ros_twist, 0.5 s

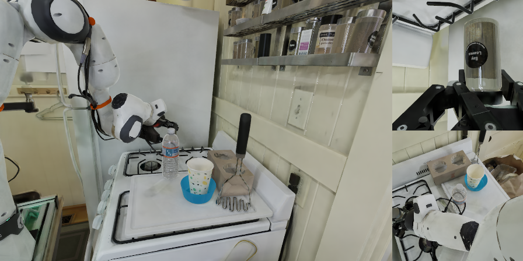R 595 339 185, 76 41 -50, -48 88 0, 43. Camera 259 -536 493, 45 83 -32, 89 -46 6

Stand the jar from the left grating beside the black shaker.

twist: {linear: {x: 0.026, y: -0.177, z: 0.215}, angular: {x: 0.02, y: -0.06, z: -0.26}}
gripper: {position: 0.004}
